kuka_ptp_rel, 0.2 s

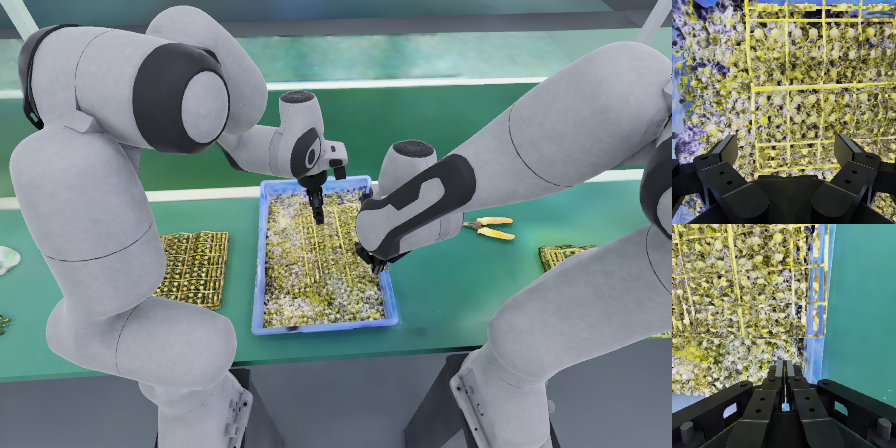R joints 29 -16 15 -169 26 153 -29, 240 -77 112, -7 11 -99, 7 -99 -12, 1. L joints -16 13 -12 -137 -6 150 19, 440 50 94, -4 -9 -100, -100 -6 5, 85. Camera -236 50 858, 63 -4 -77, -7 -100 0

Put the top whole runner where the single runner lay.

R: PTP_REL {A1 0.64, A2 1.02, A3 1.20, A4 0.66, A5 -0.21, A6 0.72, A7 1.71}
R: GRIP(0.2)
L: PTP_REL {A1 1.21, A2 -0.97, A3 -0.03, A4 -1.64, A5 -1.69, A6 1.08, A7 2.23}
